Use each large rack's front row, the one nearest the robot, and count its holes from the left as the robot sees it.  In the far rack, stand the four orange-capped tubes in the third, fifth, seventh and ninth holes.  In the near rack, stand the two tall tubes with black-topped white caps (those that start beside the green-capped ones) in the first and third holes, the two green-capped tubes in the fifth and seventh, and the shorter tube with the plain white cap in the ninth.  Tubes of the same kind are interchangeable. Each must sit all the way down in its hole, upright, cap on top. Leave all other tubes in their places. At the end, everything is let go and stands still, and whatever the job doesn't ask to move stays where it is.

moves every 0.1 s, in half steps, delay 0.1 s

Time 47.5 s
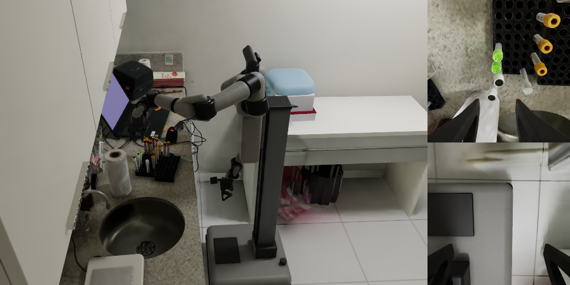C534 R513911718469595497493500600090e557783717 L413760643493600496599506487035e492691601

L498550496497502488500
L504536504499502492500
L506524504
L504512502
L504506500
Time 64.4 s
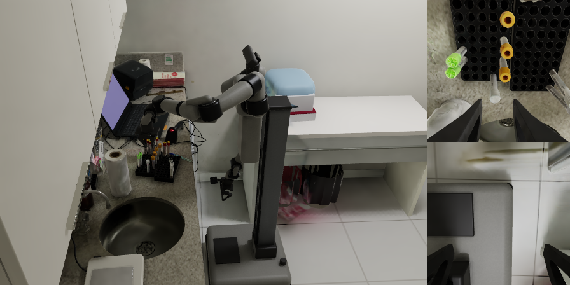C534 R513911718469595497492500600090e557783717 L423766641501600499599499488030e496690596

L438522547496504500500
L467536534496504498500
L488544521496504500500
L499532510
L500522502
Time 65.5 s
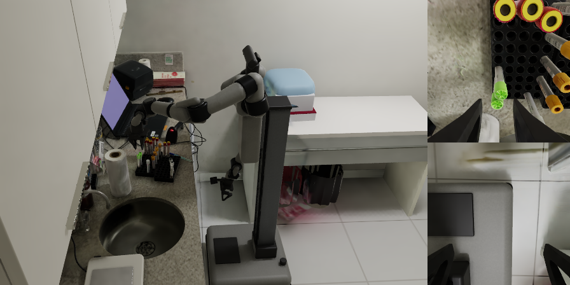C534 R513911718469595497492500600090e557783717 L411775649499600495599500487030e486698608

L502528498
L502526496
L498520496
L498518500
L500514502
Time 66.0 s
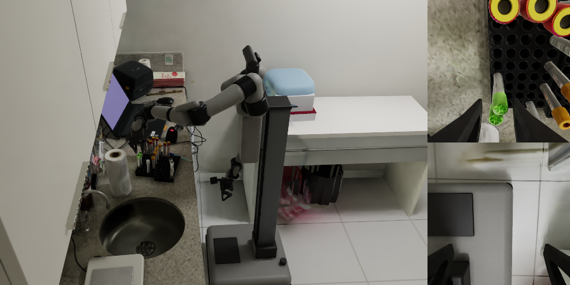C534 R513911718469595497492500600090e557783717 L412781648500600496599500487030e486701608

L500508502
L500504500502500500479
L498500500502500500479
L500500500500500500490
hold
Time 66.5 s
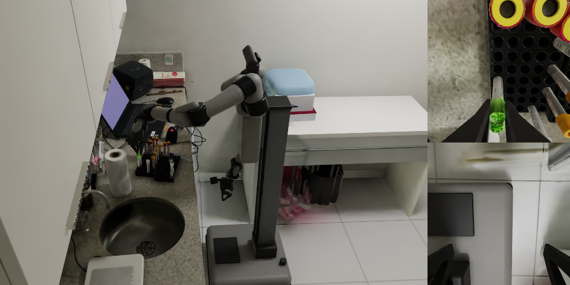C534 R513911718469595497492500600090e557783717 L411782648500600496599500486014e485702608

hold
hold
L500492500500500500505
L500484500
L500472500
L500464500
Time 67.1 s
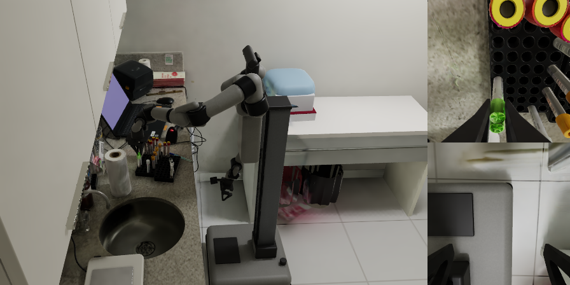C534 R513911718469595497492500600090e557783717 L411782649500600496599500486014e485702608

L502446500
L502438500
L500428502
L500424500
L502402498
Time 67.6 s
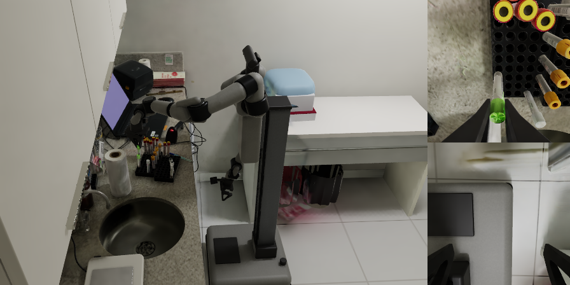C534 R513911718469595497492500600090e557783717 L411771649499600496599500485014e487696607

L502382498
L543406489502500500500
L586448482
L611484468
L609494460
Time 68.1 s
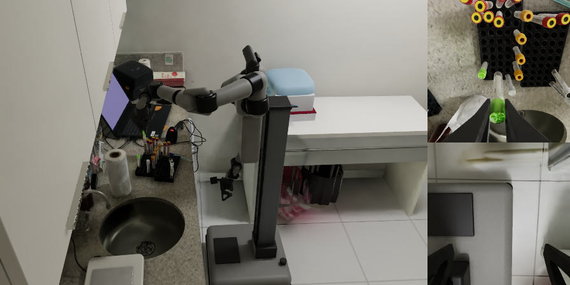C534 R513911718469595497493500600090e557783717 L420752650500600498599500483014e494685602

L609490466502496502500
L607488470
L595520469
L584550474
L551568486
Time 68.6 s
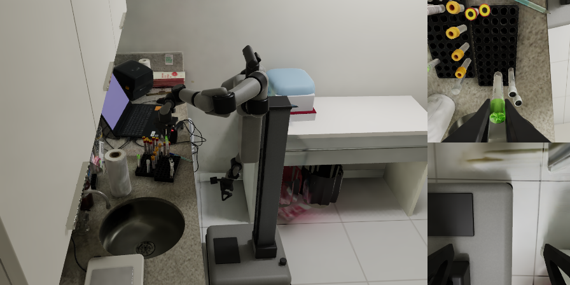C534 R513911718469595497492500600090e557783717 L448756642499600499599501485014e511679588

L525576494
L506564496
L502552500
L498532500
L500520500
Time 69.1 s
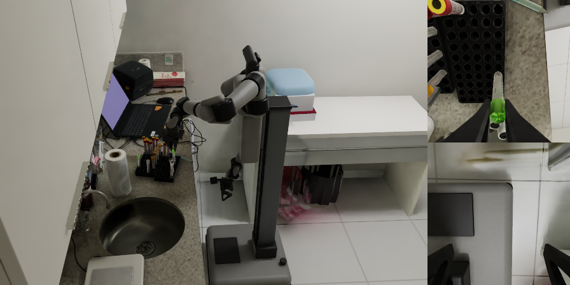C534 R513911718469595497492500600090e557783717 L454771641500600499599500486014e510684586

L500508498
L498502498
L498500496
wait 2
L500504498
L502510498
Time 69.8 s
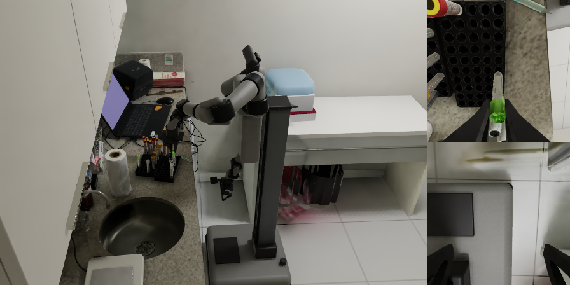C534 R513911718469595497492500600090e557783717 L454774641500600499599500486014e509686586

L502518500
L502524500
L500524500
L500524500
L498518500
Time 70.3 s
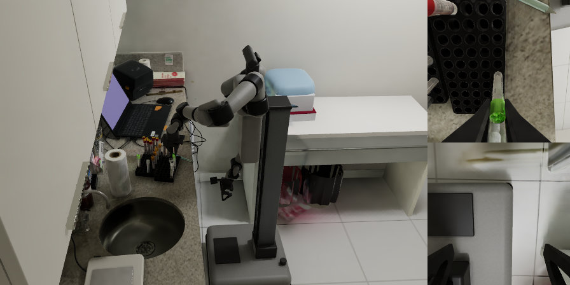C534 R513911718469595497492500600090e557783717 L454778641500600499599500486014e508688586

L502514502
L500506500502500500514
L500502500502500500513
L500490498500500500508
L498478500
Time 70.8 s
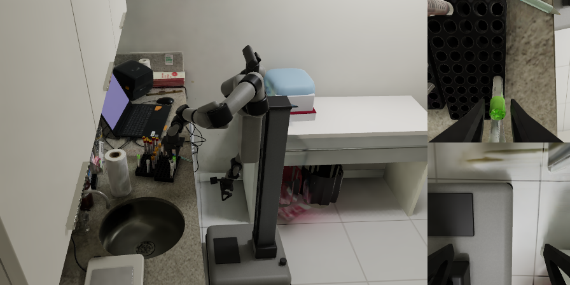C534 R513911718469595497492500600090e557783717 L454781641500600499599500486025e507690586

L496456500
L494438500
L453444506
L421462510
L401482511498500498500
